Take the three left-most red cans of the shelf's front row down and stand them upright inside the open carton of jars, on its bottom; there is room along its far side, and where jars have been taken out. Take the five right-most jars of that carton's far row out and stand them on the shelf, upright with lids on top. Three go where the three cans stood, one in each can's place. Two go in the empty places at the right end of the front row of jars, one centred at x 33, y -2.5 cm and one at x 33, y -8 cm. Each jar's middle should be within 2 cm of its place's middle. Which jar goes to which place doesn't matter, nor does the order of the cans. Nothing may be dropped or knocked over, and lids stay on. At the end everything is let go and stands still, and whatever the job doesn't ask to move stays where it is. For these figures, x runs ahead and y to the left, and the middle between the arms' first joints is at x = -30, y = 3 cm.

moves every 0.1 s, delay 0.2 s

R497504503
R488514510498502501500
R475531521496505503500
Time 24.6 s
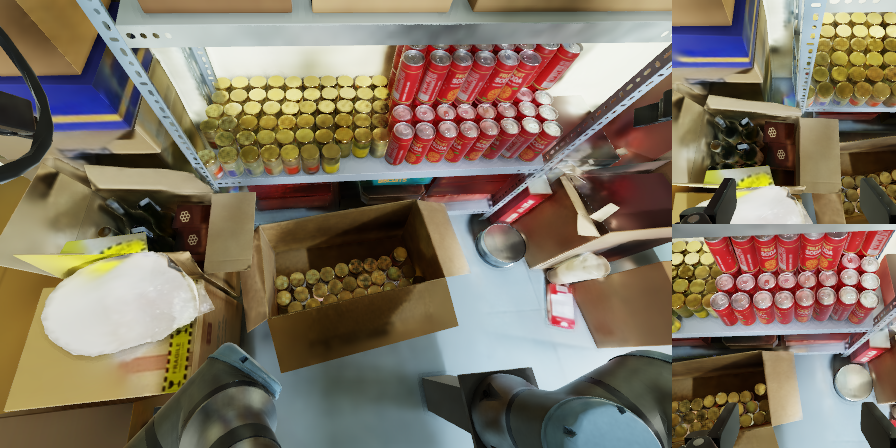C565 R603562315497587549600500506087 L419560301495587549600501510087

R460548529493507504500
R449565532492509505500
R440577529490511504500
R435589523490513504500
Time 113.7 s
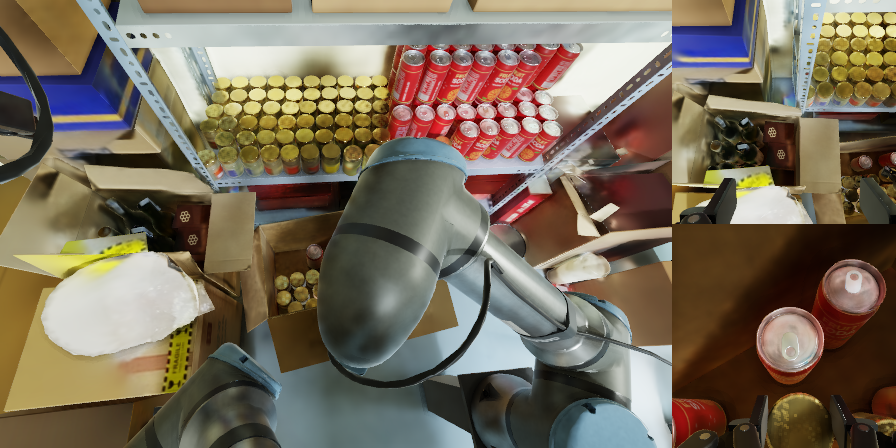C565 R520730322517589542592500461049 L419560301495587549600501510087

hold
R498495501
R495484502
R492468503
R490451503
R490437502
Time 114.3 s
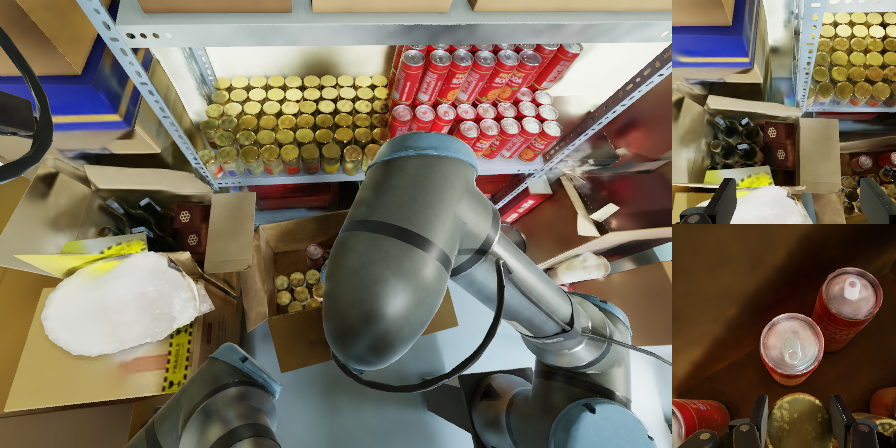C565 R520726322518589542592500461049 L419560301495587549600501510087

R492427501
R497420499
R504416496500499500490
R511416492
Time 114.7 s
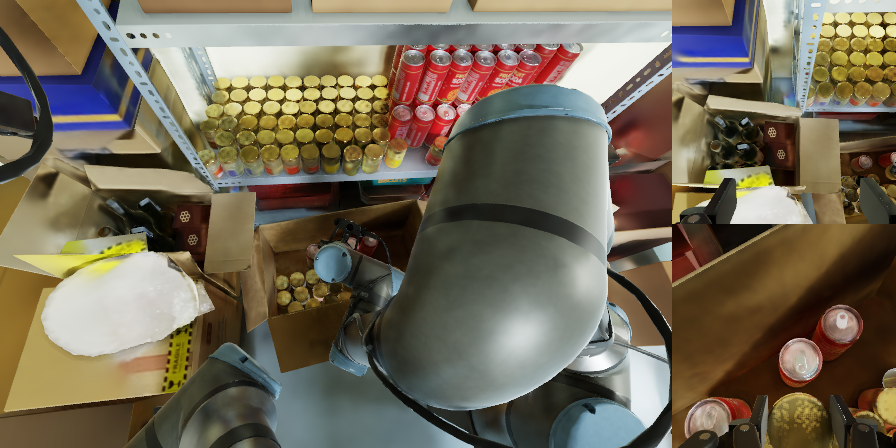C565 R517704323518589542592500461049 L419560301495587549600501510087

R517420490
R522427488
R526435487
R527446487500499500490
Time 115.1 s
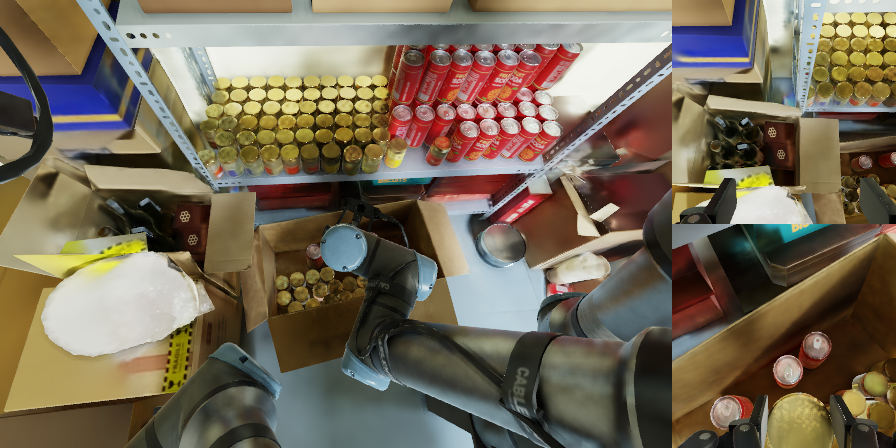C565 R520678320518589542592500462049 L419560301495587549600501510087

R525457488
R520469491
R513481494
R506492497
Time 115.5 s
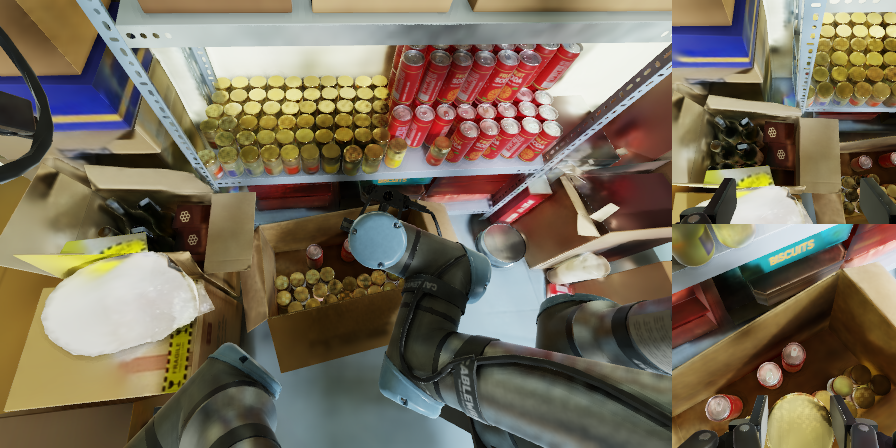C565 R531656316517589542593500463049 L419560301495587549600501510087

R502498499
hold
hold
hold
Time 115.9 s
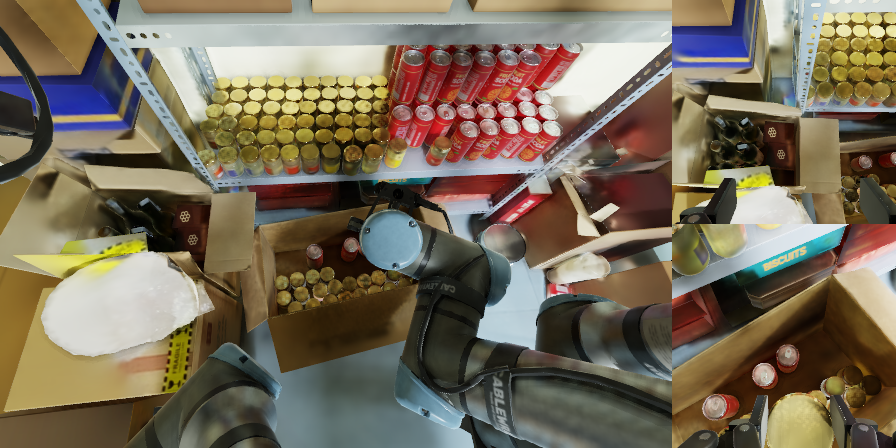C565 R533653314517589542593500463049 L419560301495587549600501510087

R500499504
R502497516499500501490
R506494534
R512492553498499501490
R521490568
R531489579
R542489584
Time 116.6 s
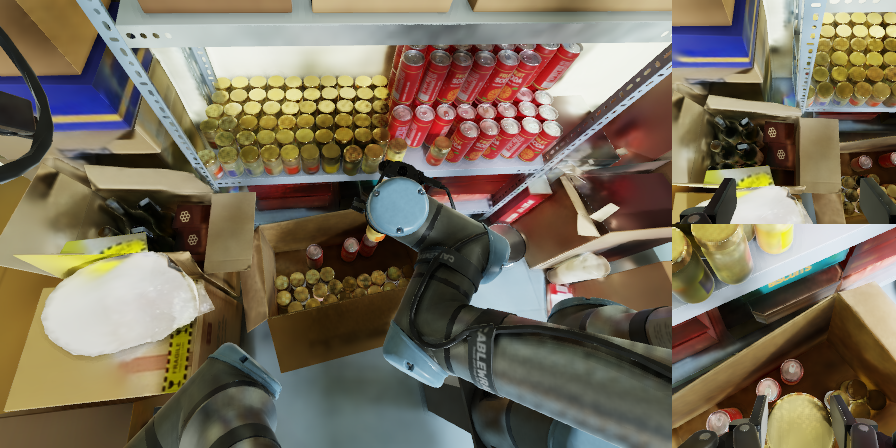C565 R536650327516590541593500463049 L419560301495587549600501510087

R550490584500499500490
R556491578501498500490
R556493568
R550495552502499499490
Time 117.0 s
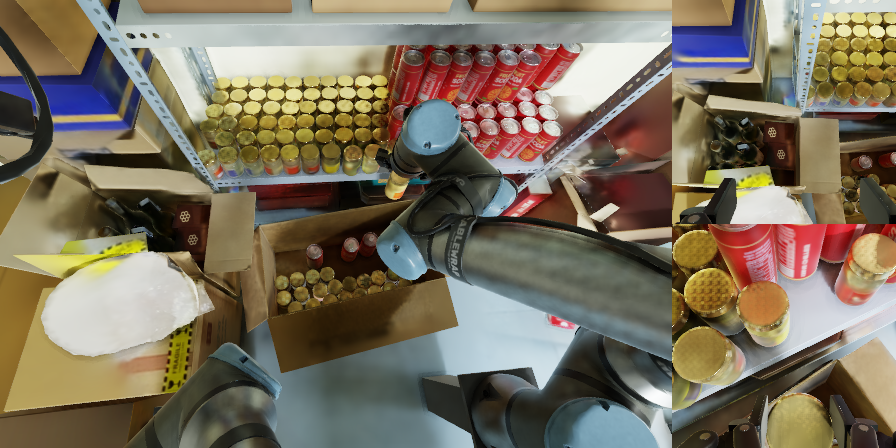C565 R551646357516590541593500464049 L419560301495587549600501510087

R533497533
R516499515
R504500504
hold
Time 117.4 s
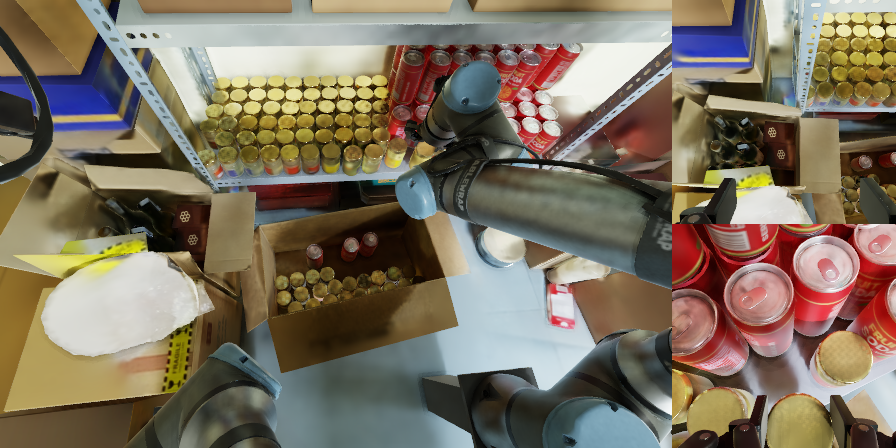C565 R567644374516589542594500465049 L419560301495587549600501510087

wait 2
R498501506
R497502511
R496503515
R496504515
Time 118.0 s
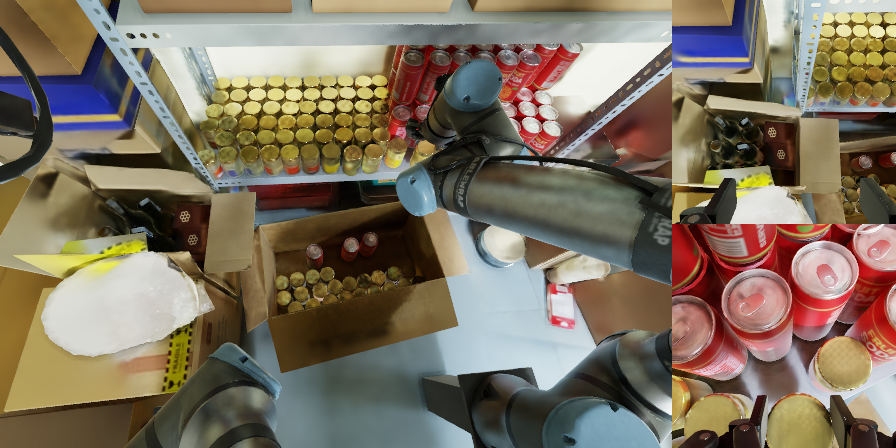C565 R567644375516589543594500465049 L419560301495587549600501510087

R496506514
R496507514
R498505508
R498505507
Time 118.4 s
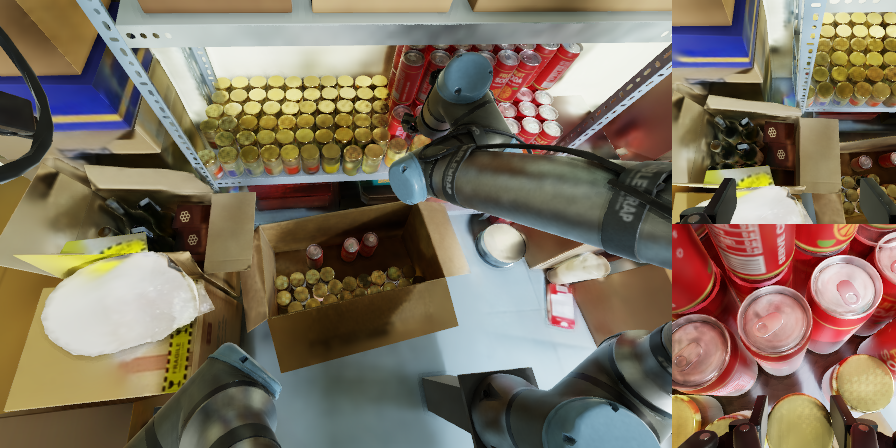C565 R565646381516589543594500465049 L419560301495587549600501510087

R499507505
R499508506
R500507504
R500505502
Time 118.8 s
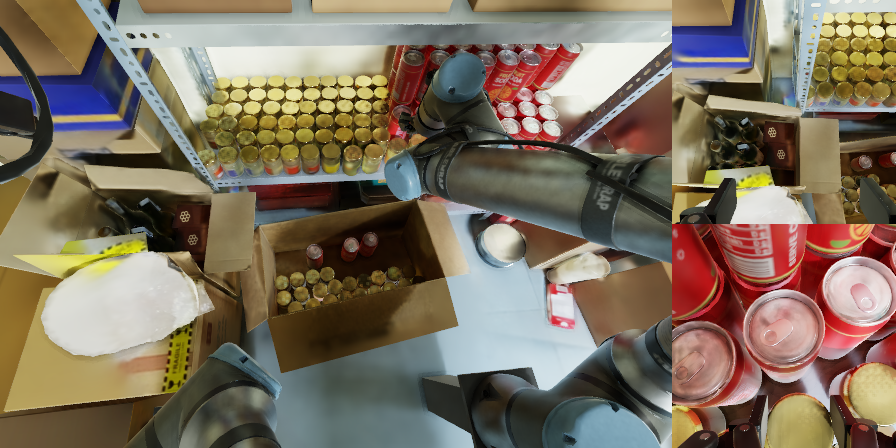C565 R565648383516589543594500465049 L419560301495587549600501510087

R500503501
hold
R500500500500500500514
R500500500500500500507
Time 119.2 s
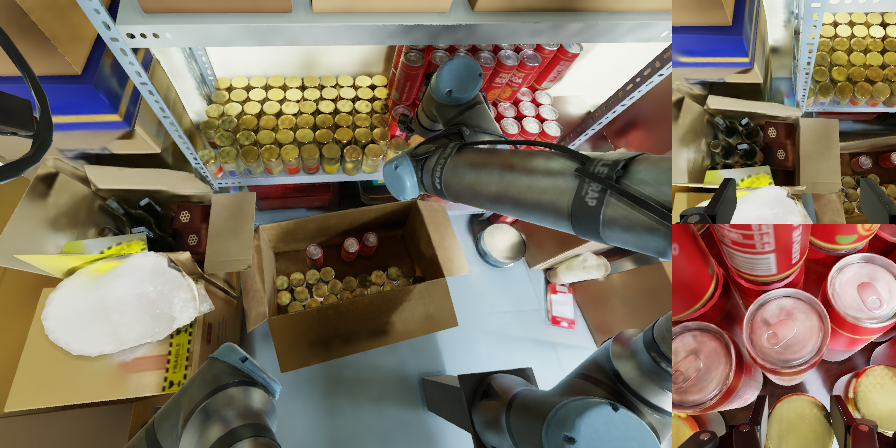C565 R565649384516589543594500465049 L419560301495587549600501510087

R500500500500500500507
hold
R500497500
R500495500
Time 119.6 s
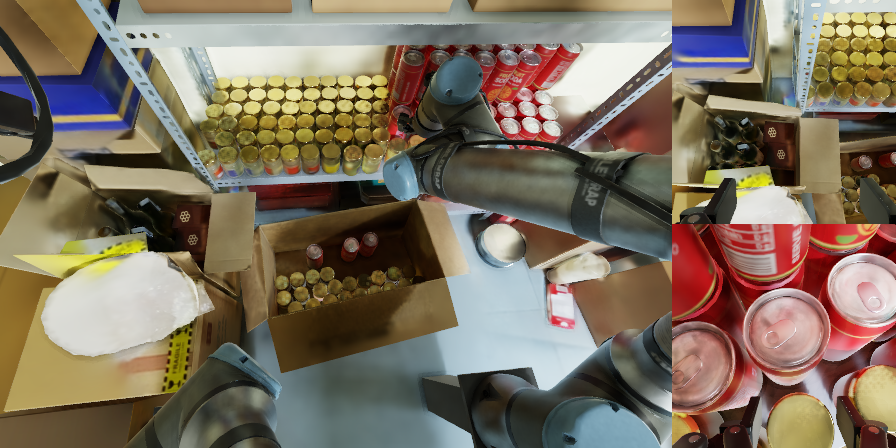C565 R565649384516589543594500465057 L419560301495587549600501510087

R500490499
R500487499
R499486499500500500505
R499486498500500500505
